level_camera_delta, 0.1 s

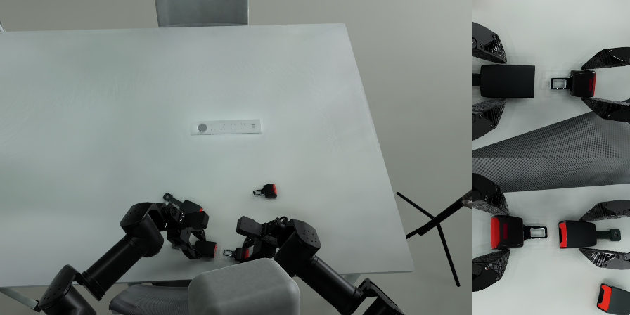R 26 1249 335, -48 88 -2, 16 11 98, 50. L -115 1255 360, 45 88 -17, -16 -11 -98, 49. Camera 1271, 0 87 50, 100 0 0

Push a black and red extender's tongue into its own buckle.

R493501503500499500459 L500500500500500500457
